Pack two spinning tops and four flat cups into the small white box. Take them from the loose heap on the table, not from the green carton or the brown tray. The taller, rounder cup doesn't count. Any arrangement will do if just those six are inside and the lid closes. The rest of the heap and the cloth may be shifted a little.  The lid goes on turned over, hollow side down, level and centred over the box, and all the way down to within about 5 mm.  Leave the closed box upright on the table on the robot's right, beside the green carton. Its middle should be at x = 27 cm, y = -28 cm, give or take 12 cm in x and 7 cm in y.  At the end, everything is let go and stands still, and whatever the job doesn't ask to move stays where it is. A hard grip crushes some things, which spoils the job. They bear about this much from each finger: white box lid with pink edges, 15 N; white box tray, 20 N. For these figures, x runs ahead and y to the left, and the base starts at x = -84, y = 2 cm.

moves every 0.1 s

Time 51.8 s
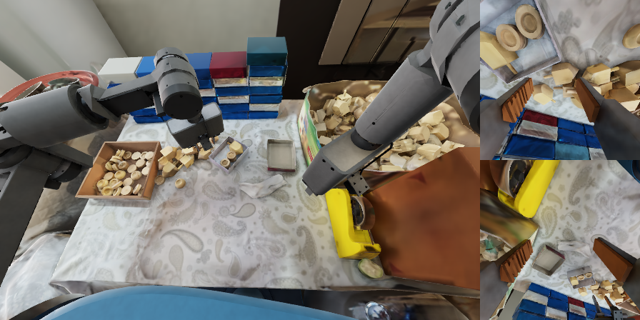C560 R541588285500600500418500442056 L463613330493599513417501445047 E507560

R488520515504468497460 L464498499496448498500
R484528519505459496481 L465498499497448496500
R482532521506453496492 L465498499498449496500
R485539529506460497500 L464498499499448496500
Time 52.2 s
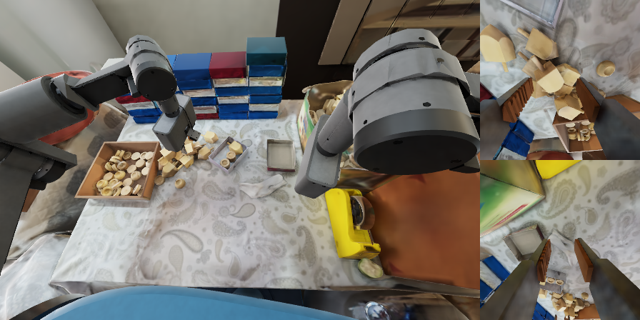C560 R535600295502599510469510405026 L448612330492600503484501401047 E507560

R489544537505467497500 L464497499499447495500
R496541537502483498500 L463496499500449495500
R500539536 L462494499500451496500
R501528526 L469494499501463497500
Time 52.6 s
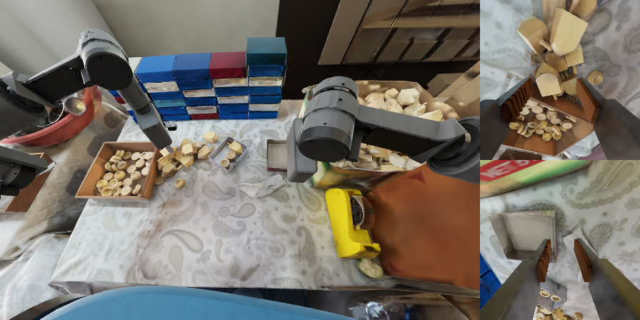C560 R534617310502599513491513401025 L433610329498600499557500417047 E507560

R500518515 L478495500501475498500
R500508507 L489498500500488499500
R500502501 L497500500
hold
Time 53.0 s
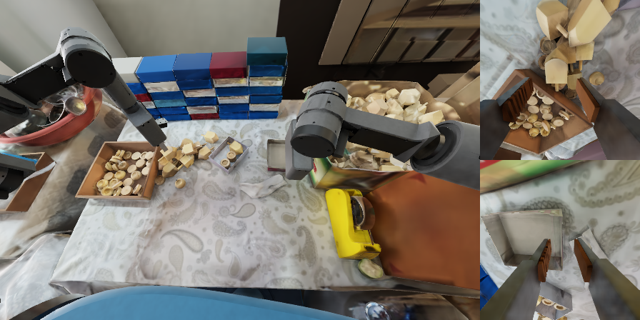C560 R534621313502599513490513401025 L429609330500600500570500428047 E507560

hold
R497509502 L500509500
R495518504 L500519500
R496518502 L500521499501500500500
R499516502 L500518499
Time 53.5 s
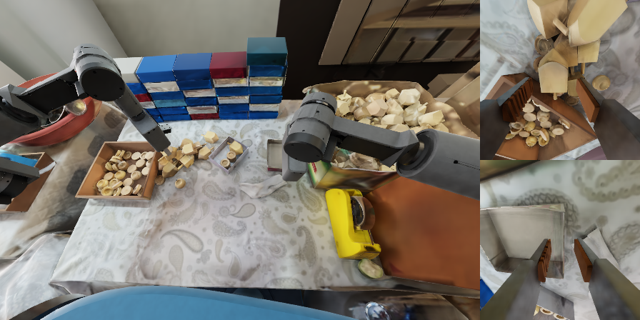C560 R533626314502599513491514401025 L429616329500600500569500427047 E507560

R500514502 L500514500
R500513501 L500512500
R500507501500499501480 L500507500500499500480
R500502500500499501480 L500502500500499500480
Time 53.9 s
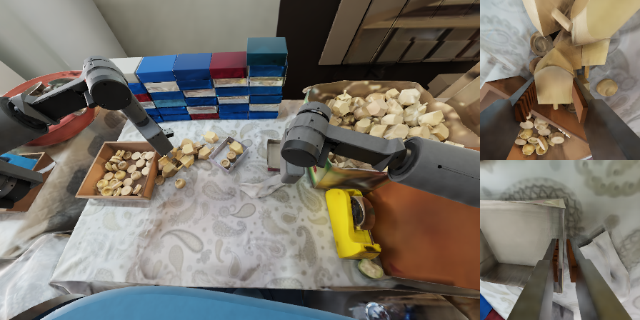C560 R532631315501599513492513401005 L429620329500600500569500428033 E507560

L500500500500500500493
L500500500500500500494
L500500500500500500494
L500500500500500500494
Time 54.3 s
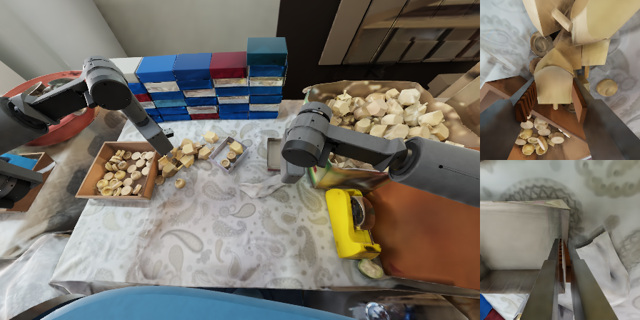C560 R532631315501599513492513401002 L429620329500600500569500428033 E507560

L500500500500500500504
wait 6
R500498501506500499500 L500493500
R500496501511500499500 L500485500
R497488501507500499500 L517473502500499500500
R495482500 L534465504500497500500
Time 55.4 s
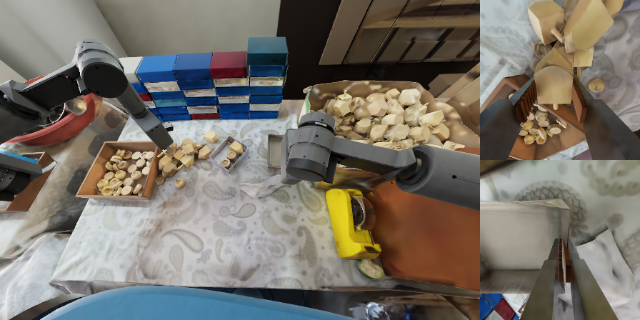C560 R532627315502597523492523403002 L434612330500600500571500429033 E507560

R492470501 L551477505500496500500
R491460502 L563492506500495500500
R489451503499501502500 L567499506500495500500
R487446504498503504500 L567500506500495500500
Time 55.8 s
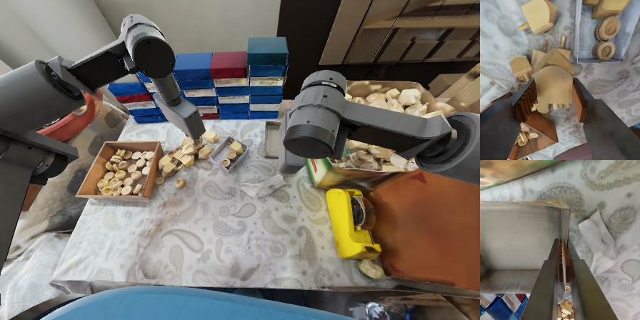C560 R528612316501597522490522403002 L456607333500600500576500435033 E507560

R487443508492512514500 L559512504500496500500
R488445512485520524500 L550524503500497500500
R490444516482525529500 L532522501
R489445516481527531500 L519517499499499501500
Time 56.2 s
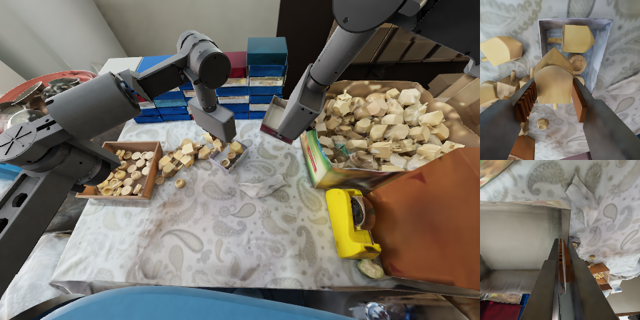C560 R522586321469595504458490410002 L477615334500600500580500439033 E507560

R490452515483524527500 L507509501
R491457513485521524500 L503503498
R494470509490514517500
R497481506494508511500
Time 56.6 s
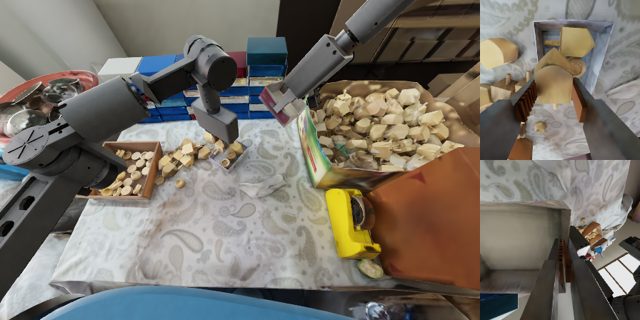C560 R519570326442581499444459428002 L478617334500600499580500440033 E507560

R498492503497504505500
R500498501
hold
hold
L498507500501501499500
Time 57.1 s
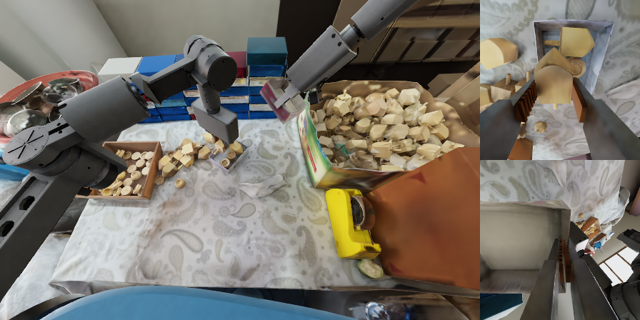C560 R519569327440580499443456430002 L478617334500600499580500440033 E507560

L496515500
L494512503
L494507504
L498509502
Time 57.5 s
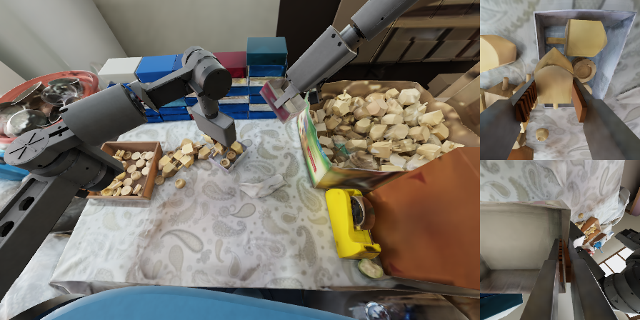C560 R519568327440580499443456430002 L476622335500600500579500439033 E507560

L500512501
L500508500500501500514
L500503499499501500508
hold
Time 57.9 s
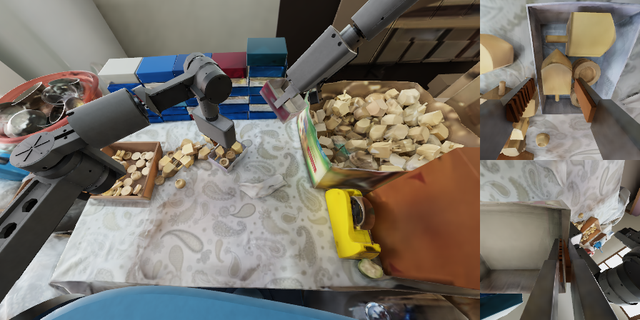C560 R519568327440580499443456430002 L476624336500600500579500439042 E507560

hold
hold
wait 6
L500494500
L500487500
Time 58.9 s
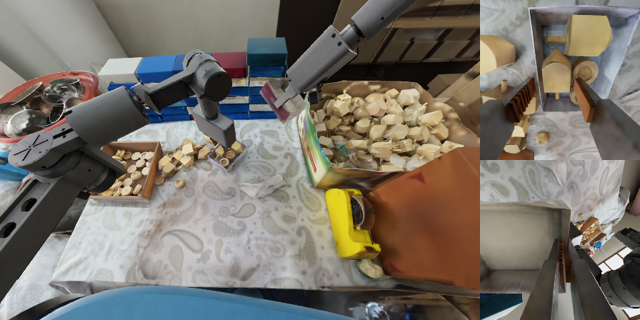C560 R519568327440580499443456430002 L476622336500600500579500439042 E507560

L511488484505500496475
L523491468510500493475
L517498477519500487492
L511500485520501485500
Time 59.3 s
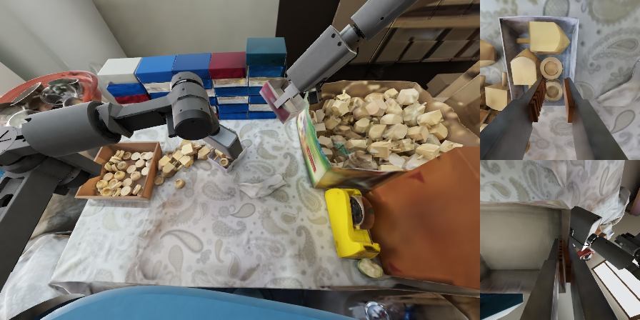C560 R519568327440580499443456430002 L484619326514597520579501439019 E507560

L510501485524500481500
L510500485520500485500
L506499489514501489500
L506500493514500489500
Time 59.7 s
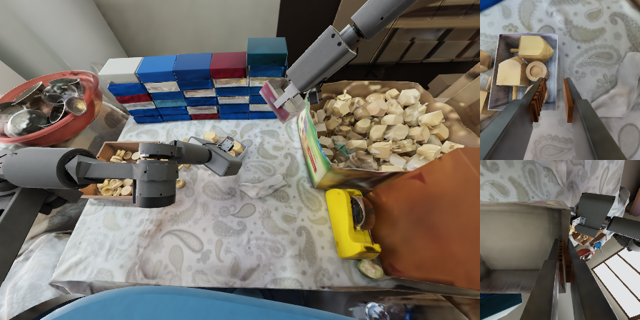C560 R519568327440580499443456430002 L488619321534582545580500439018 E507560

L502501497509500494500
hold
hold
hold
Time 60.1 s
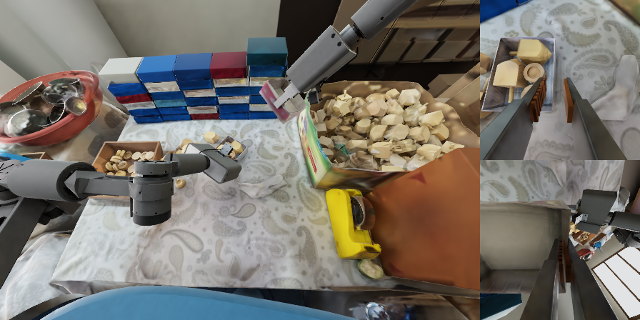C560 R519568327440580499443456430002 L488619320537579549579501439018 E507560

hold
L502506505499501500500
L503511509499502499500
L503512507
L503511506
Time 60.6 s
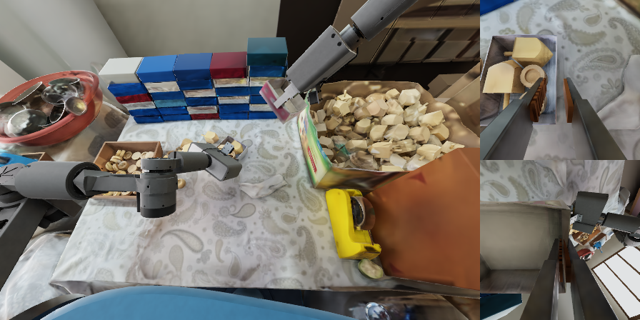C560 R519568327440580499443456430002 L489623322538579548579500438018 E507560

L504510505
L505510504
L503506502500500500487
L501501500500500500487
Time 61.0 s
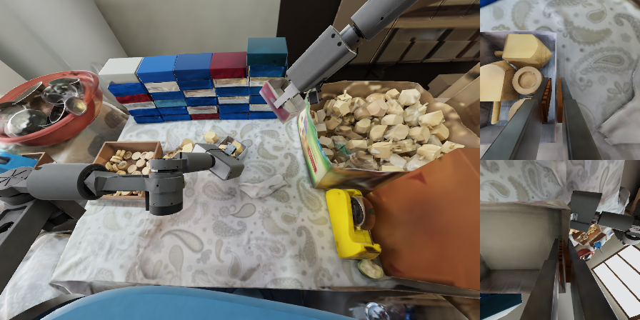C560 R519568327440580499443456430002 L491626324538579548579500438005 E507560

hold
hold
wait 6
L509501503
L517501506499502500500
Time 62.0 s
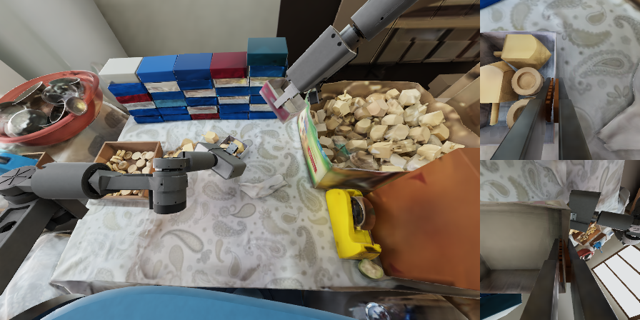C560 R519568327440580499443456430002 L492626325538579548579500438002 E507560

L525500507499503500500
L530500509500503500500
L532500508500504500500
L532500507500504500500
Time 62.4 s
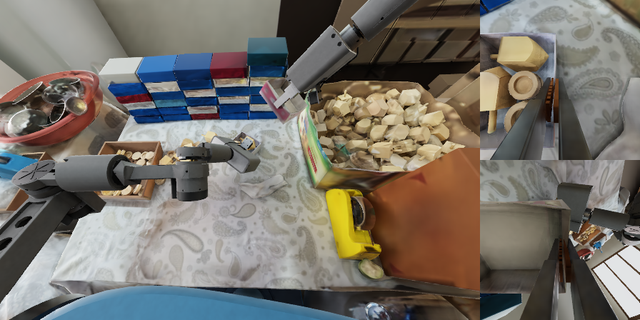C560 R519568327440580499443456430002 L505626329540579546575500434002 E507560

L533500506500504500500
L533500505500504500500
L533500505500505500500
L533500504500506499500
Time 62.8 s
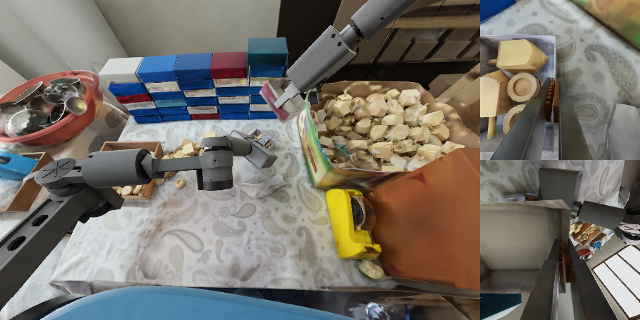C560 R519568327440580499443456430002 L519626332544579543570500429002 E507560

L531501504499505499500
L529501504499505500500
L522500501500504500500
L515500500
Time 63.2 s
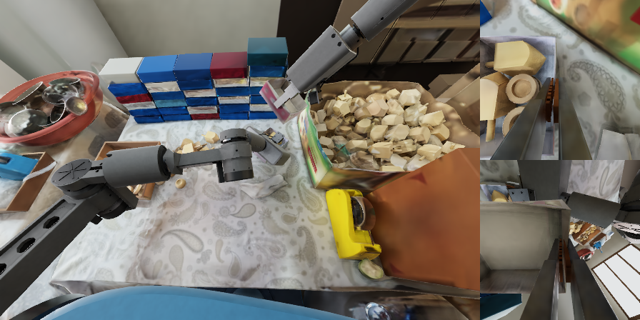C560 R519568327440580499443456430002 L529626333546579540566500425002 E507560

L508500499
L503500499
hold
hold
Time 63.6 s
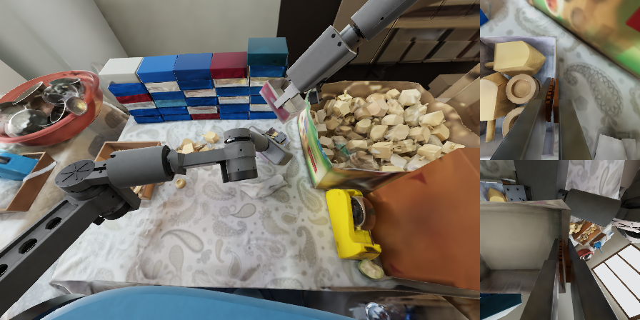C560 R519568327440580499443456430002 L531626333546579540566500425002 E507560

hold
L500501500500501500514
L500501500500501500514
hold
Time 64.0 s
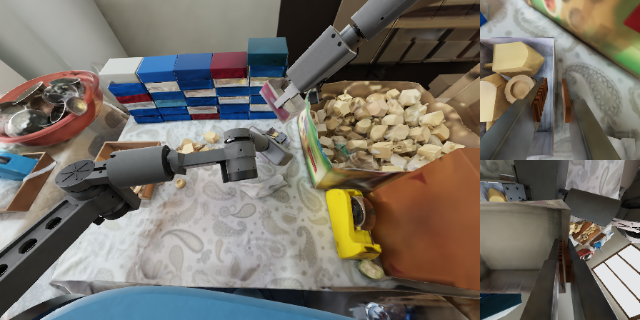C560 R519568327440580499443456430002 L531626333547579540565500424015 E507560

hold
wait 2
L496491496
L492482492
L484471490499498497538
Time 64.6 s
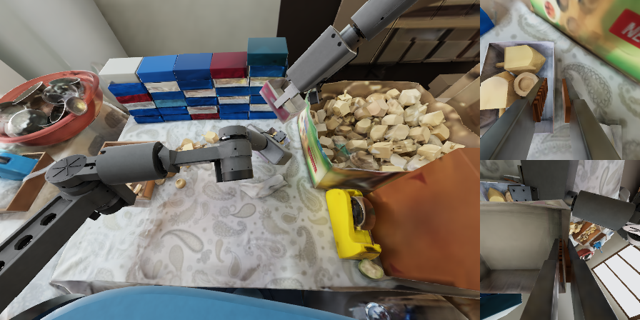C560 R519568327440580499443456430002 L529620331548578540565499424028 E507560

L478463489498495493538
L469462496496486478513
L465463502493478464500
R499512500 L462466507493476459500
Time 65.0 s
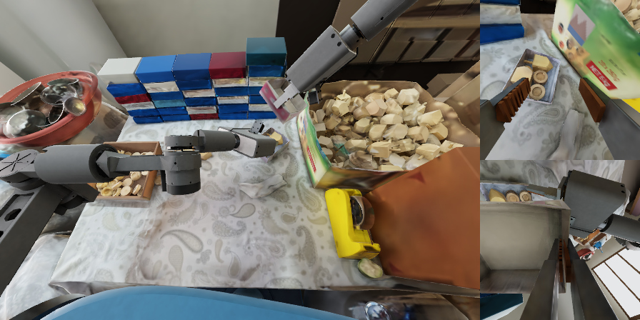C560 R518569327439580499443456430002 L516604329565559548575462445054 E507560

R498524501 L464469507493476460500
R500515501 L478484504496487478500
R500516501 L489481504495490477500
R499525501 L491472507491485466500
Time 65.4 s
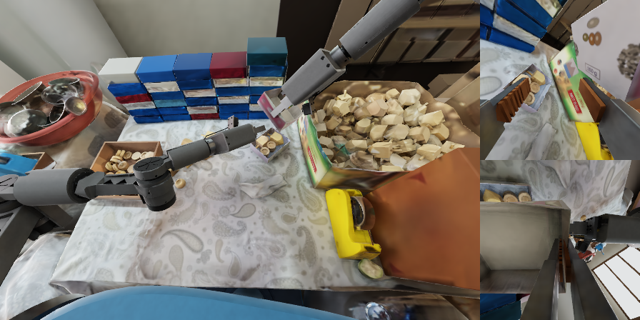C560 R518577327439580499444456430002 L508593331573532561559425469054 E507560

R500516500 L494481505497491479500
R500516501 L500487502499495486500
R500525501 L503485503496495483500
R500525500 L502491502498498491500
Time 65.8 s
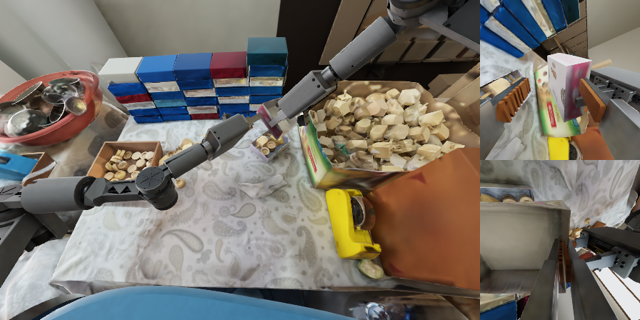C560 R518586327439580499443456430002 L507586333573517566540411478053 E507560

R499521500 L501498500
R500512501
R500503500
hold
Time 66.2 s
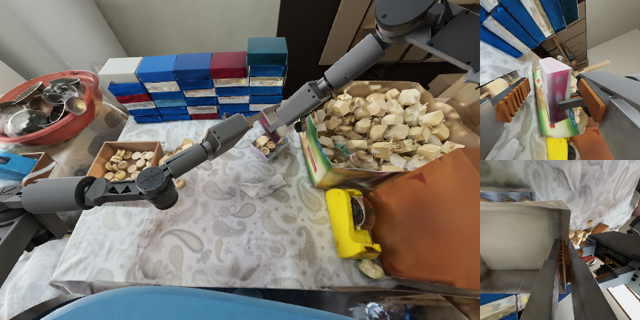C560 R517591327439579499443456430002 L507586333573516566539411478053 E507560

hold
L506501501501499499500
L513503503
L514503506
L512502509
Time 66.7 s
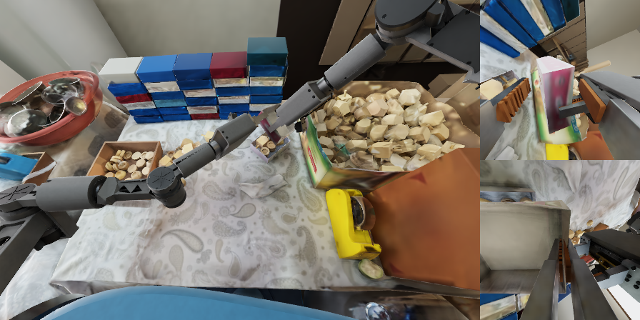C560 R517591327439579499443456430002 L512587335573515567539411478053 E507560

L507501505501500499495
L502500501501500499495
L500500500500500500495
L501500500500500500495
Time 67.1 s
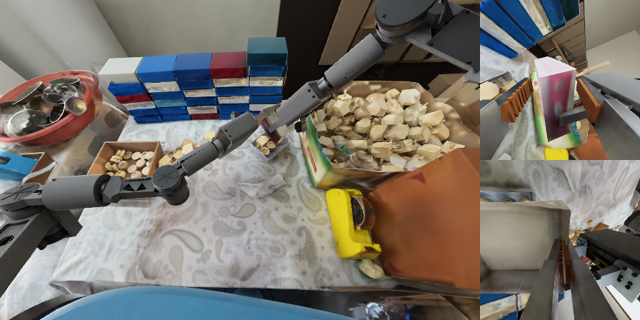C560 R517591327439579499443456430002 L513587336573514567538410477047 E507560

L501500500500500500495
L500500500500500500495
L500500500500500500495
L500500500500500500495
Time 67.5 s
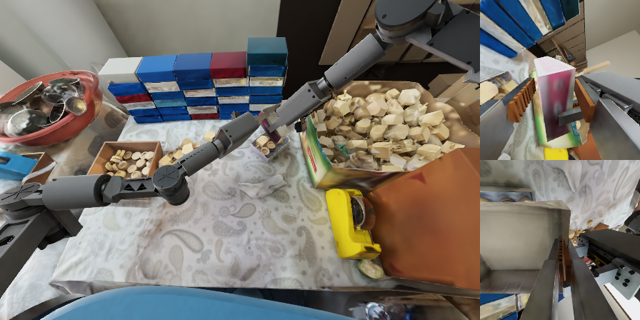C560 R517591327439580499443456430002 L513587336573514567538410477041 E507560

L500500500500500500495
L500500500500500500495
L500500500500500500495
hold
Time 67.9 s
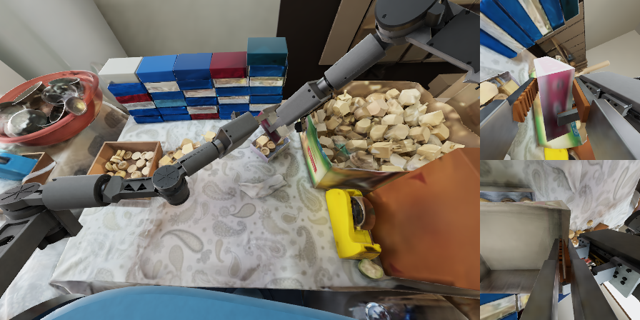C560 R517591327439580499443456430002 L513587336573514567538410477036 E507560

hold
hold
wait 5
R500500500500500501513
R500500500500500501513
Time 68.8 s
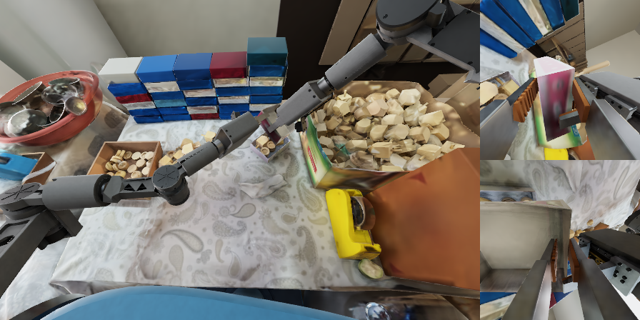C560 R518591327439579499443456430013 L513587336573514567538410477036 E507560

hold
hold
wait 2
R504495500
R508491501
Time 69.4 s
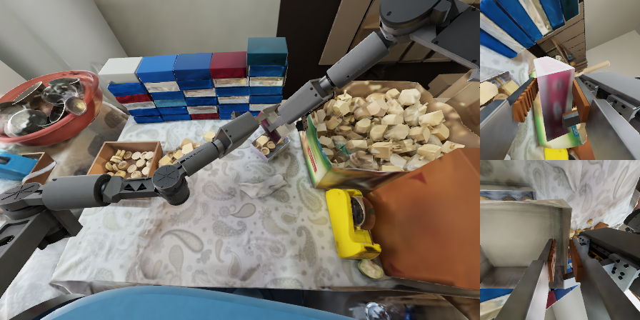C560 R518589327439579499444456430014 L513587336573514567538410477036 E507560

R513484501
R517478500
R517472488501499496500 L500501499511503511500
R516469476502497492500 L500502499522506522500
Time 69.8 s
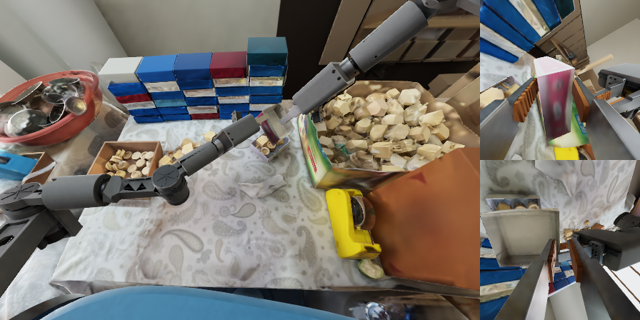C560 R525579324442581499443458429014 L513588335573515566548419465036 E507560

R521483462506493482500 L501502499528508527500
R526498451509490472500 L501502498533510532500
R523502456509491473500 L501503498533510532500
R519502462508492477500 L502504499533510531500
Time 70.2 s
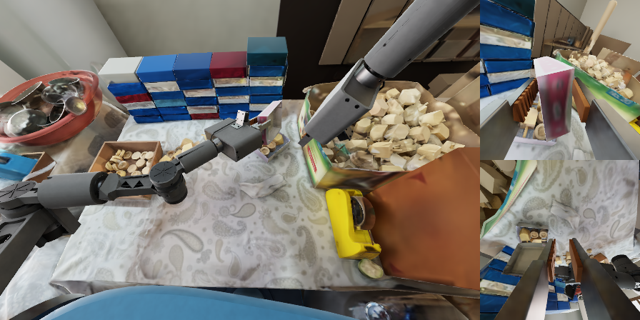C560 R534578304475597503443488419014 L514589335575518563566477428036 E507560

R514501475506494485500 L504506499534511531500
R509501484504496491500 L504507498533512530500
R504500492502498495500 L505511497532513531500
L506515496531513531500
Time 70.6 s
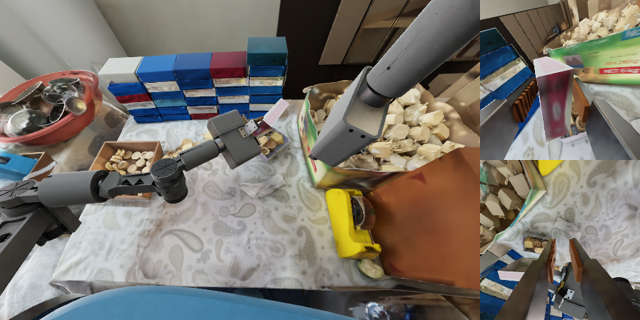C560 R537578298487599507447499415014 L515593334577524559544547424036 E507560

L507521495530515532500
L508526494529516534500
L508530494525514532500
L508534494521512531500
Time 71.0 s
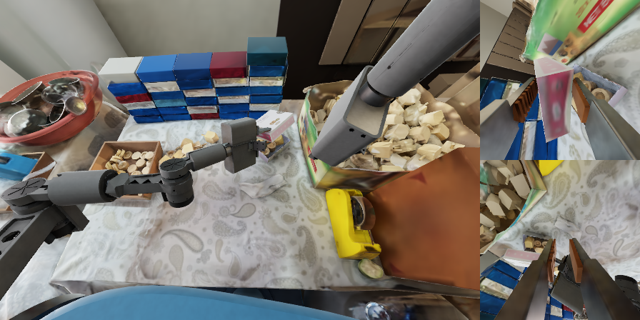C560 R537578298487599507447499415014 L518605331574538555493586449036 E507560

L505527495513508522500
L504518496507504512500
L502510498503501506500
L501502499
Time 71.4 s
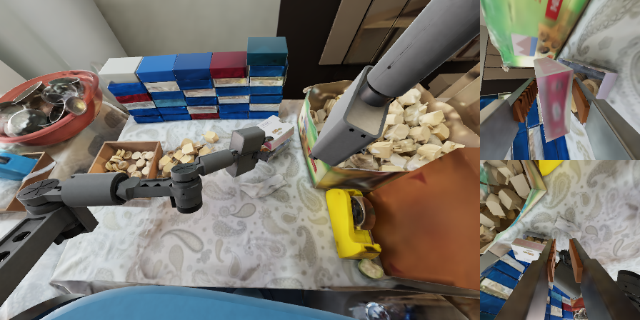C560 R537578298487599507447499415014 L520612330570546555475588459036 E507560

hold
hold
hold
L499508500500501499500
L499515500501502498500
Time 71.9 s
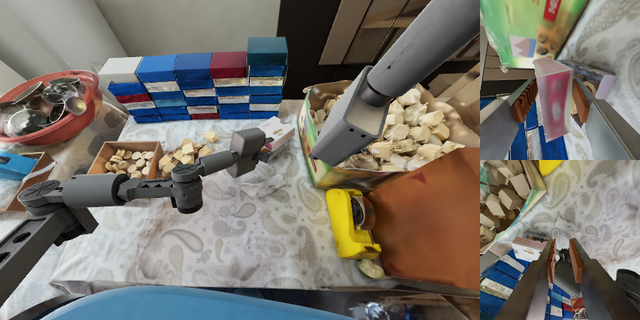C560 R537578298487599507447499415014 L520614330571545554476588459036 E507560

L498514499501502498500
L498511497
L499506493
L500502491
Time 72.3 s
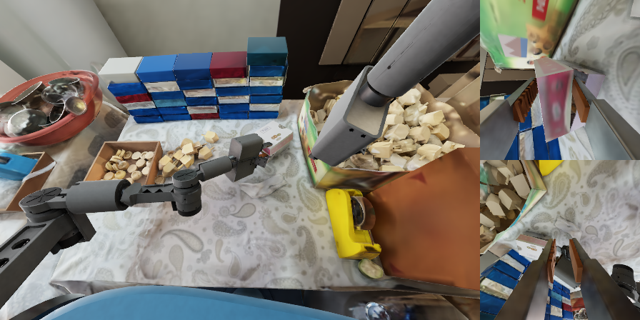C560 R537578298487599507447499415014 L519618328572544554476588460036 E507560

L499503493501500499500
L499505495502500499500
L500507496503501500500
L500508496504501501500
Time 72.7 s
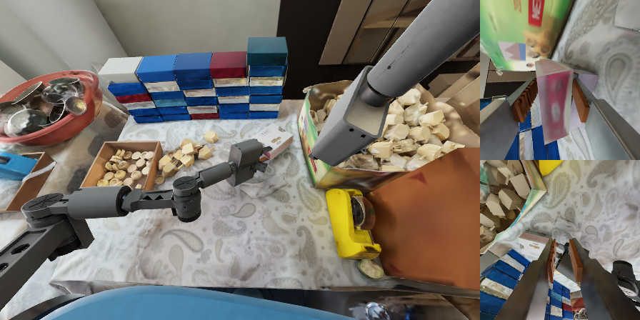C560 R537578298487599507447499415014 L519620325573541554476590463036 E507560

L500508496504500501500
L500507496503500500500
L500504498
hold
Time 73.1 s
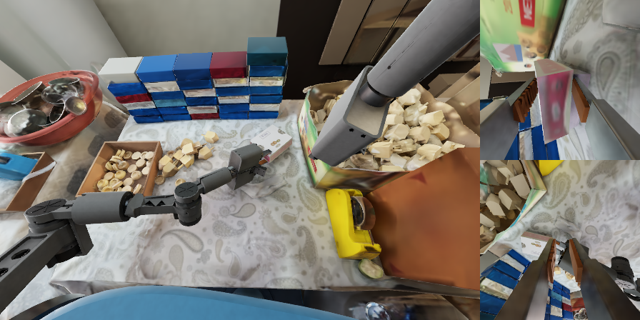C560 R537578298487599507447499415014 L519623325573540556476591467036 E507560

hold
hold
L499501499499500503506
L498501499497500507506
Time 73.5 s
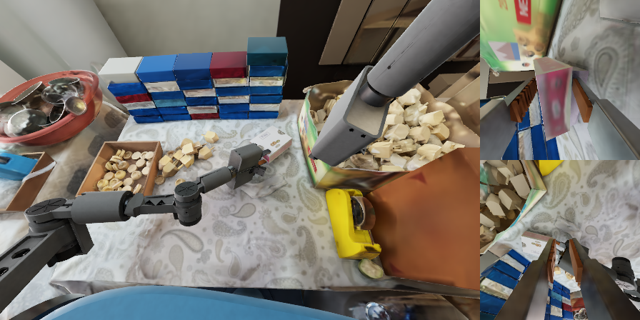C560 R537578298487599507447499415014 L518623325571543556473590466040 E507560

L498499498492499515500
L497497497489499521500
L499494503489499521500
L501494506489499520500
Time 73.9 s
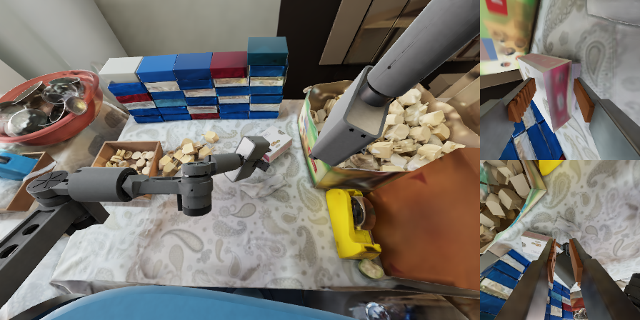C560 R537578298487599507447499416014 L517622325553570548449572453041 E507560

L502495503494500511500
L502496501
hold
hold
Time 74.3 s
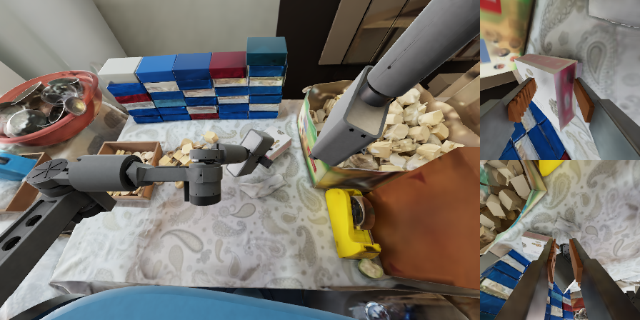C560 R537578298487599507447499416014 L518621326549574545445567450041 E507560

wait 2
L500502500
L500503500
L500502500
L500502500
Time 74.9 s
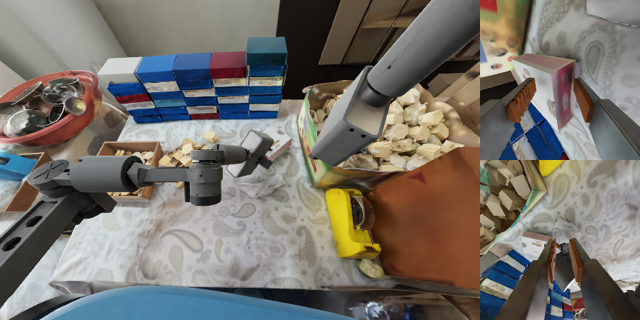C560 R537578298487599507447499416014 L517622326549574545445567450041 E507560

L500502500
L500502500
L500502500
L500502500
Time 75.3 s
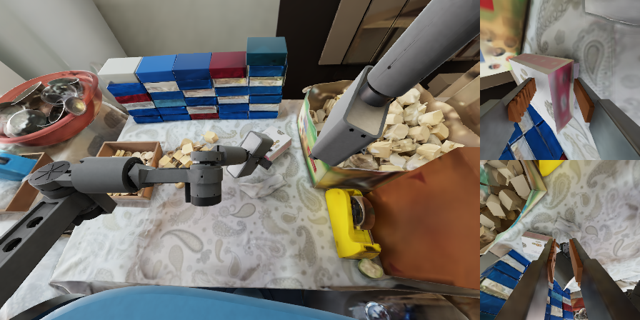C560 R537578298487599507447499416014 L517623326549575545445567450041 E507560

L500502500
L500503500
L500502500
L500502500
